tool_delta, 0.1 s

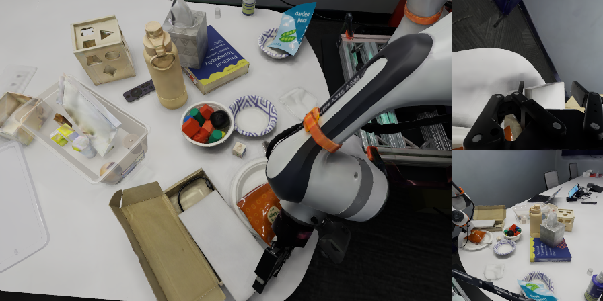R 85 605 -3, -36 61 -71, -54 -75 -37, 75. Camera 666, 0 89 46, 100 0 0

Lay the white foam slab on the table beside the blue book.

R505509495499502498477
